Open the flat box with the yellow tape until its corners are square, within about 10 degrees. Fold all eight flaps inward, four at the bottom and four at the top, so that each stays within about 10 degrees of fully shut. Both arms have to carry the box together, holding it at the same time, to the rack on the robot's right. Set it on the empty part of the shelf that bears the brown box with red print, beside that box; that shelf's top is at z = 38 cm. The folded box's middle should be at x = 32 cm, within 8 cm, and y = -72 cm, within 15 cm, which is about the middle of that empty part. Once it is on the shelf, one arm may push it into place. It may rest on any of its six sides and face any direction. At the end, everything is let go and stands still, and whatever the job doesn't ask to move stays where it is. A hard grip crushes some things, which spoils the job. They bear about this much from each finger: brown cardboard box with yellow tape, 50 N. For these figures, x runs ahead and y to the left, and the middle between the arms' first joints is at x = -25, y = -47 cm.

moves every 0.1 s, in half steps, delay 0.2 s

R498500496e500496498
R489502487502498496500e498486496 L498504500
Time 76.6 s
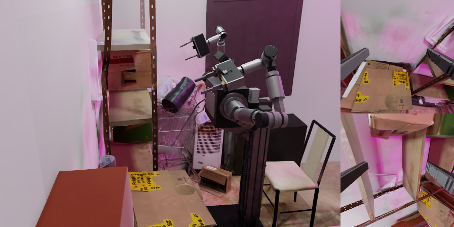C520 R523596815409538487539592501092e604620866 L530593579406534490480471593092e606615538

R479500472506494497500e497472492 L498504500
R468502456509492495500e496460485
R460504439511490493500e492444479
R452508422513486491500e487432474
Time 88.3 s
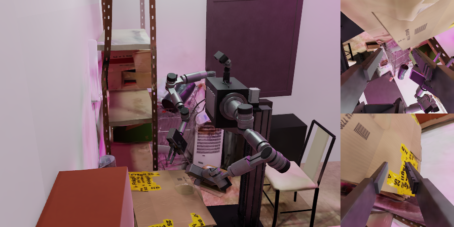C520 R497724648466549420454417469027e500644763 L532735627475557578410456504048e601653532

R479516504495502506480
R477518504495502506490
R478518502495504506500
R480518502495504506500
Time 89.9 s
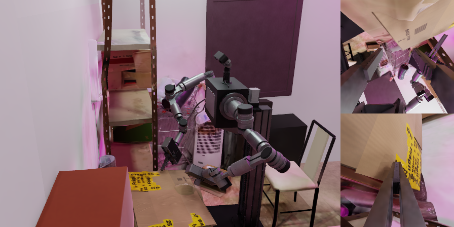C520 R488738649458543420459412475000e501662766 L532735627475557578410456504048e601653532

R500508500498502500500
R500508500
R500508500
R498508500
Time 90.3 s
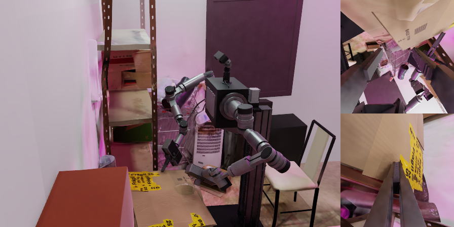C520 R489739649459542419459412476000e502664766 L532735627475557578410456504048e601653532

R498508500
R498506502
R500506502
R500506500
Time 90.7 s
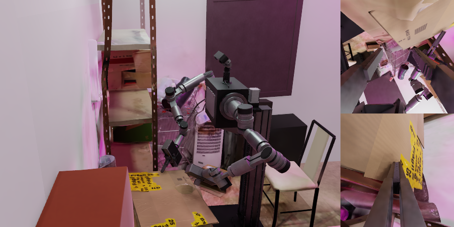C520 R488740648458541419459412476000e502665766 L532735627475557578410456504048e601653532

R500508500
R500508500
R500508500500502500500
R500508500
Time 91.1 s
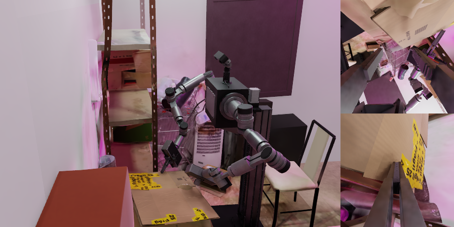C520 R488741648458541419459412476000e503667765 L532735627475557578410456504048e601653532

R500508500
R500508502
R502504502
hold
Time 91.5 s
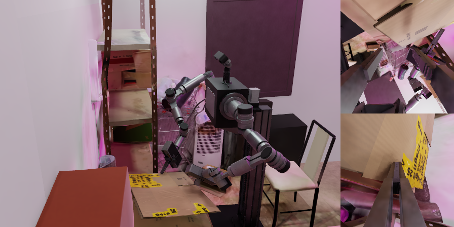C520 R488742648457541419460411477000e503667765 L532735627475557578410456504048e601653532

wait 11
L499502506492496499500
L499506510484494498500
L499506510482496500500
L499506508486498501500
